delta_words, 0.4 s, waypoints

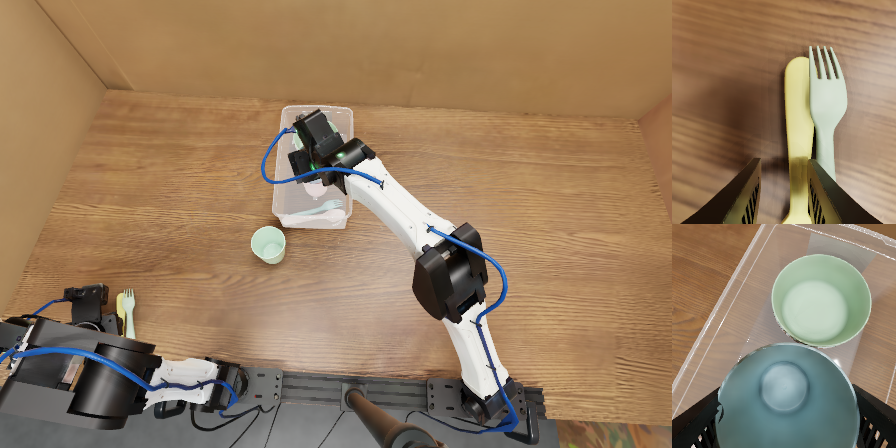R -42 721 458, -24 79 56, 92 1 38, 75. L -480 835 101, -11 93 34, 98 4 20, 29. Camera 862, 1 92 38, 100 -1 0

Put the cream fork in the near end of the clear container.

R right 1 down 35 near 1 tipnear 3 tipright 2 close 41 L right 10 down 15 near 4 tipnear 1 tipright 2 open 1
